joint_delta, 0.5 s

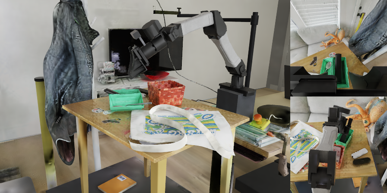R joints -1 131 115 -20 17 12, 614 -52 136, 77 -31 -56, -37 -93 0, 74. Camera 1140 924 367, -50 -82 -28, -85 52 0

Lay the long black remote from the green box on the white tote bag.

R487587531650506468476
